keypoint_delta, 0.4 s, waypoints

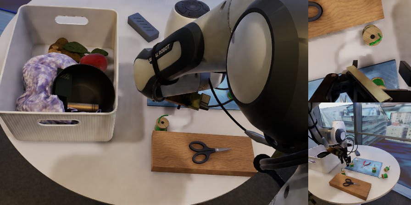R 132 754 512, 1 100 3, -96 1 27, 65. Camera 847, 10 83 55, 99 -13 0

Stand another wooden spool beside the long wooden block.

R505494557493501535500499450
